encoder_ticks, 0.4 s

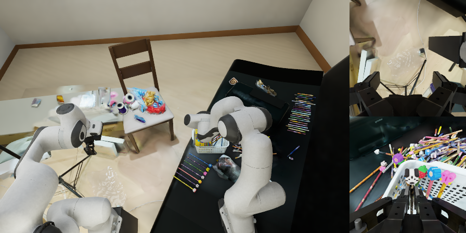R joints 5 34 10 -122 -71 123 105, 534 -369 151, 16 -71 -68, -98 -22 0, 7. L joints 0 -40 0 -154 -1 113 46, 327 368 432, -2 -1 -100, -100 1 2, 85. Camera -155 -43 1369, 56 -2 -83, -7 -100 -3
2103,2432,2166,660,1236,3447,3244,7,2044,1590,2052,292,2042,3335,2570,85

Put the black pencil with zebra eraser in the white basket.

2109,2444,2162,668,1227,3447,3258,18,2044,1590,2052,292,2042,3335,2570,85
